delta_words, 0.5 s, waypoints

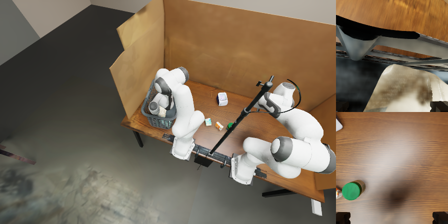R 726 957 620, 2 100 -1, 94 -3 -35, 78. L -119 1239 796, 0 92 38, 8 -38 92, 77. Camera 1300, 0 84 54, 100 0 0

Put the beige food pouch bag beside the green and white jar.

L right 15 up 2 away 17 tipaway 1 cw 4 tipright 2 open 1
